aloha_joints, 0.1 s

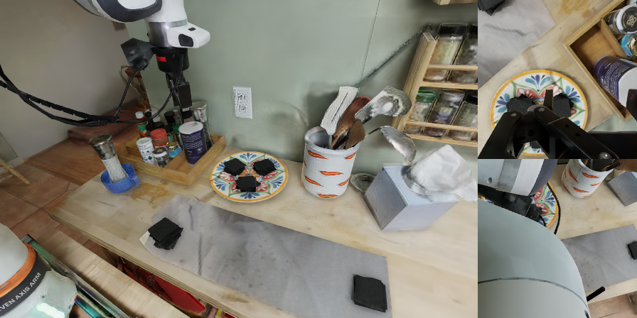R joints -9 -15 -5 -131 6 117 16, 462 -93 271, 2 11 -99, 56 82 10, 77. Camera 34 -536 524, 68 44 -58, 49 -87 -7
[-0.157, -0.264, -0.091, -2.289, 0.109, 2.046, 0.275, 0.87]

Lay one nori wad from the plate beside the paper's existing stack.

[-0.235, -0.148, -0.143, -2.216, 0.041, 2.088, 0.364, 0.86]
